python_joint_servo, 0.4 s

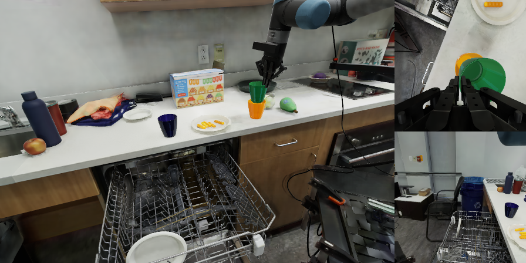R joints -230 -74 88 -112 -86 -114, 521 -382 166, 14 -7 -99, 89 -43 16, 3. Camera 444 457 366, 39 -80 -45, -91 -41 -7
arm.servo_j([-4.007, -1.299, 1.537, -1.952, -1.508, -1.984])
arm.gripper.move(0.003)

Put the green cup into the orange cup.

arm.servo_j([-4.006, -1.280, 1.583, -2.013, -1.507, -1.983])
arm.gripper.move(0.000)
